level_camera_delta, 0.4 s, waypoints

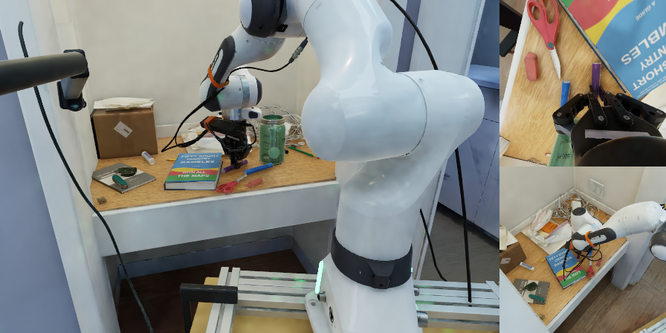R -51 466 1116, 0 100 0, -75 0 67, 18. Camera 482, 0 39 92, 100 0 0

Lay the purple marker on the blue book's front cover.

R499500499500499500482
